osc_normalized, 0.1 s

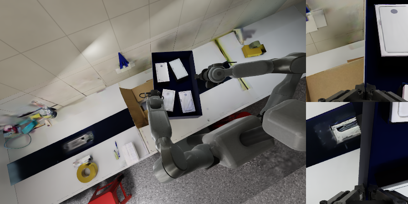R 491 -56 404, 39 -7 -92, 32 95 6, 7. L 536 277 399, 57 -24 -78, -37 -93 1, 3. Camera 206 441 1400, 24 -11 -96, -44 -90 0

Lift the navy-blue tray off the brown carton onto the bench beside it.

[-0.021, -0.027, -0.002, -0.004, 0.004, -0.028, 1.00, 0.016, -0.033, -0.002, -0.001, 0.002, -0.030, 1.00]
